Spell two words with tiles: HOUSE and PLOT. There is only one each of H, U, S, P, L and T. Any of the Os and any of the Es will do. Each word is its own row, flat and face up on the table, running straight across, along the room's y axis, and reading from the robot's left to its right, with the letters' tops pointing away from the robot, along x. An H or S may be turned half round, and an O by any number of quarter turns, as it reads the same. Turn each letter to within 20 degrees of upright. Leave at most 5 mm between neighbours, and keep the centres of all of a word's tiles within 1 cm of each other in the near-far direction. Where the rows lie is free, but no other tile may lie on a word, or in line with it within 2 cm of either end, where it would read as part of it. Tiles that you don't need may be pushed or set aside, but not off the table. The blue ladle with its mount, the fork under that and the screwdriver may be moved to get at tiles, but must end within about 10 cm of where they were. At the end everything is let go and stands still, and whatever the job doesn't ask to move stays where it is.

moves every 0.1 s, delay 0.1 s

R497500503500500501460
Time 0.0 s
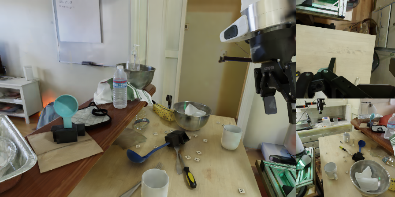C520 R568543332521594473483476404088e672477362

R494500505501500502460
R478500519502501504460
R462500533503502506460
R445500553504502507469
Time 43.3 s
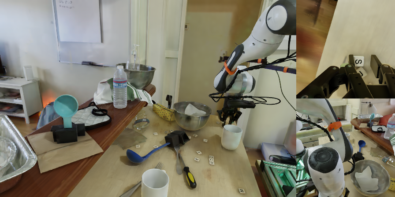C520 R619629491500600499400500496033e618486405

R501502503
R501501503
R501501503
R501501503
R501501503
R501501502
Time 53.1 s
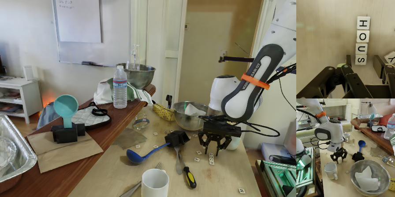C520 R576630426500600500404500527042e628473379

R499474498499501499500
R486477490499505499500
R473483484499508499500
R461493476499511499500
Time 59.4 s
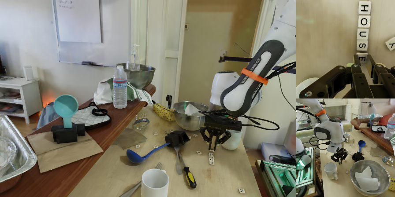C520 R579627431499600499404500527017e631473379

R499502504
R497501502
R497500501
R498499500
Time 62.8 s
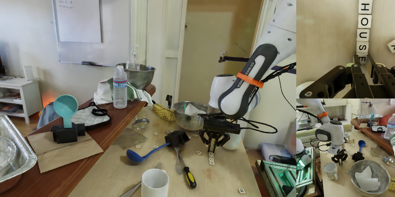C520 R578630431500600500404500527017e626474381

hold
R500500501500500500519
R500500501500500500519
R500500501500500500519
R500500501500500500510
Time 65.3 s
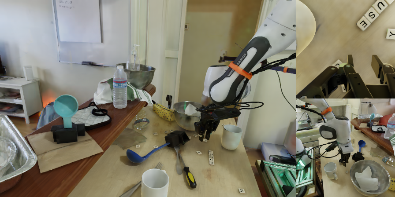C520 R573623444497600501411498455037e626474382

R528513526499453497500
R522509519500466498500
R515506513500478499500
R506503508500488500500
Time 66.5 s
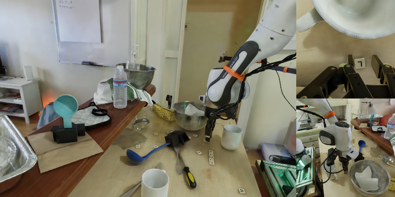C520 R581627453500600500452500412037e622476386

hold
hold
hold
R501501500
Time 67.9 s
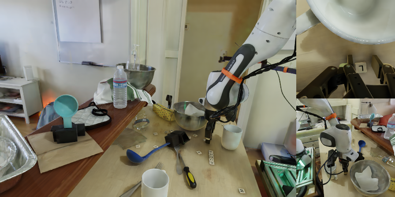C520 R582630453501600500452500412037e619478388

hold
hold
hold
hold
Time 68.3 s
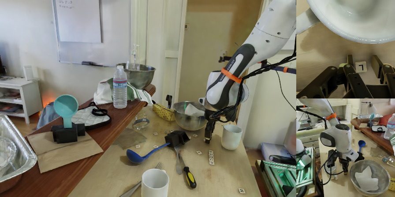C520 R581630453500600500452500412037e619478388

hold
R500500500500500500471
R500500500500500500471
R500500500500500500474
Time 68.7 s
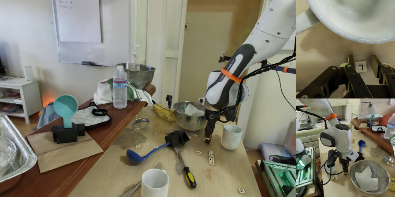C520 R581630453500600500452500412034e619478388

R500500500500500500484
R500500500500500500490
R500500500500500500490
R500500500500500500490
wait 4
R500495500
R500490500
R499479498
R499467497
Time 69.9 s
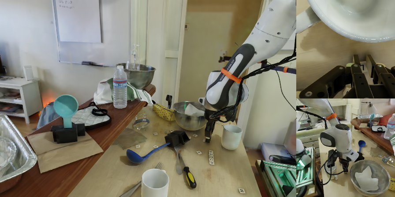C520 R581630454500600500452500412018e620477388

R496468483499499500490
R492473469499498500490
R485482446499495500490
R480490427499493499490
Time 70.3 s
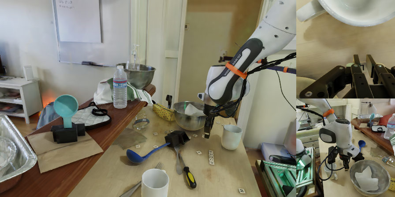C520 R578624452499600501455501411018e625475384

R476493413498492499490
R474494408499492499490
R474493409500491500490
R476493412500491500490
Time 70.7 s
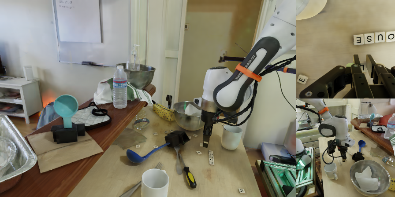C520 R570623429500600500464500407018e629473378

R480496422501492501490
R483499433501494501490
R491506454501496501490
R496512470
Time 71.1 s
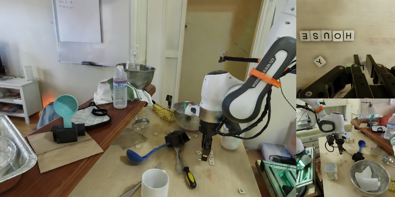C520 R563623409500600499472500404018e632472373

R501516485
R503518492
R503516495
R502513495
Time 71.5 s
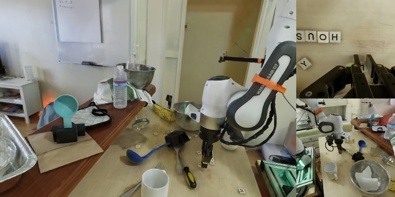C520 R561627402499600500475500403018e628473373

R501509495
R500505495
R500502495
R500501495
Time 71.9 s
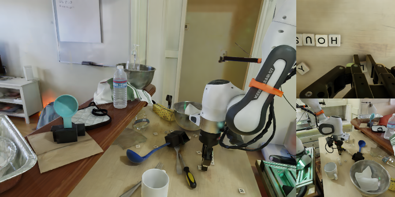C520 R562630402500600500474500403018e625473374

R500500495
R500500496
R500500497
hold
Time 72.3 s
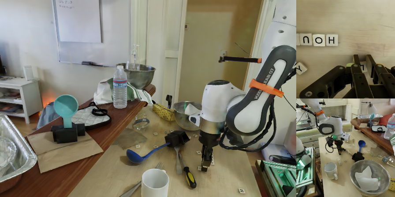C520 R561630401500600500475500403018e625473373

hold
R502500501
R502500501
hold
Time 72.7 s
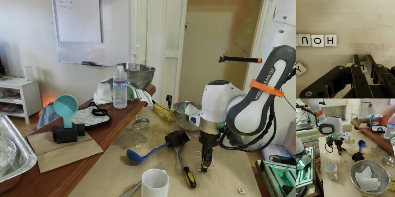C520 R561630401500600500474500404018e625473373

hold
hold
hold
R500499500500500500518
R500499500500500500518
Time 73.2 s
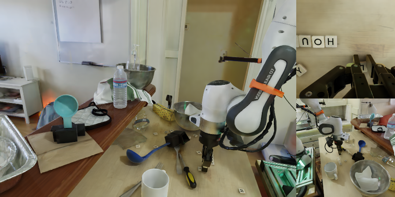C520 R562630401500600500473500404018e625473373

R500499500500500500518
R500499500500500500509
hold
hold
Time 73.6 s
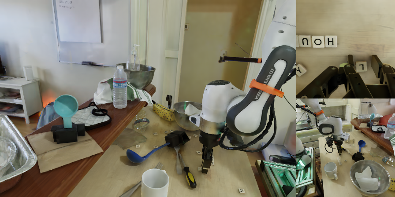C520 R562630401500600500473500404036e625473373

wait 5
R500494500
R500489500
R499473500
R500459500
R485458504500502499500
R471462509500505499500
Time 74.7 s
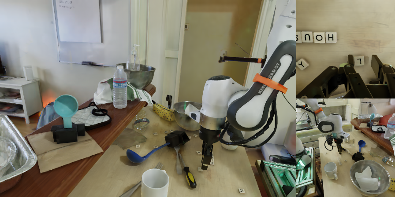C520 R560624401499600500473499404036e630472372

R450476520500508499500
R433490528500511497500
R423503539499513496500
R418514548499514495500
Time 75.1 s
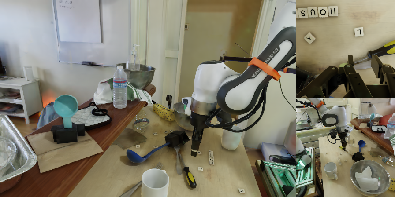C520 R550614405496600501467499406036e634472371

R421524559498515495500
R426531568498515495500
R440534570498514495500
R450533569498512495500
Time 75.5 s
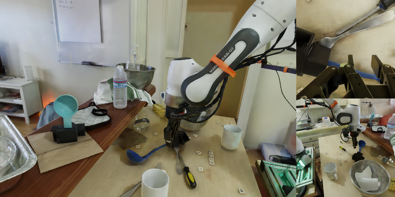C520 R527614421496600501452499412036e613478377

R465528551498509496500
R476523533498506496500
R486517516498503497500
R492512505497501497500
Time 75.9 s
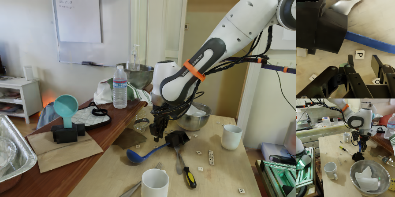C520 R517620437498600502444501417036e600485384

R496509501497501498500
R498508500497501498500
R499509500497500498500
R499509499497500498500
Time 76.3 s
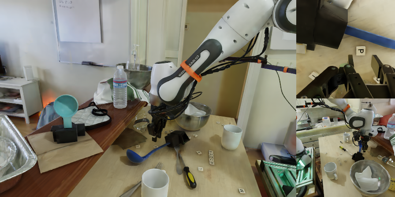C520 R515620437498600502444501417036e598487385

R499509500
R498507500
R498504500
hold
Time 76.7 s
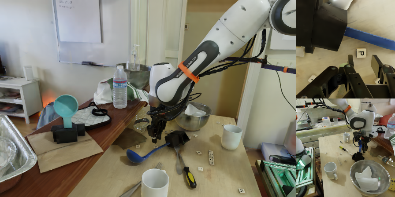C520 R515622437500600500443500418036e596488385

hold
R500498499
R501498499
R502499499
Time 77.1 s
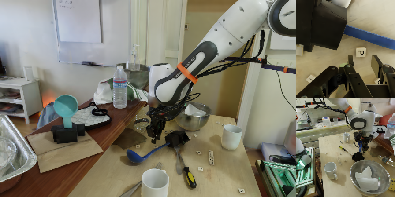C520 R515623438500600500444500417036e596489386

R502499499
R502499499
R502499499
R502499499
R502499499
R502502498501499500500
R503506496501498500500
R504513495501497500500
R503520495501496500500
R501521497501497501500
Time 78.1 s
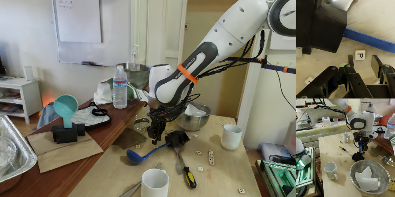C520 R516624437501600499445500417036e596489386

R499521500
R497517502
R497513503
R496509504
